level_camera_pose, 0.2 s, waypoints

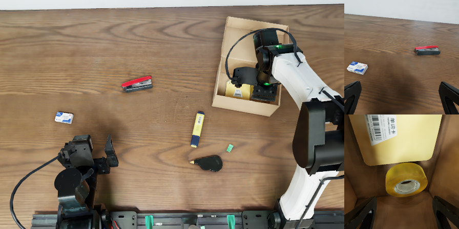R 279 842 379, 19 98 12, 18 -15 97, 68. L -228 757 188, -5 36 93, 100 -6 7, 93. Camera 895, -1 95 33, 100 1 0
R570710345519598512518485597068 L443689297495536593600494507093

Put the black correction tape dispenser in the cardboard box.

R567690345517597517518480596068
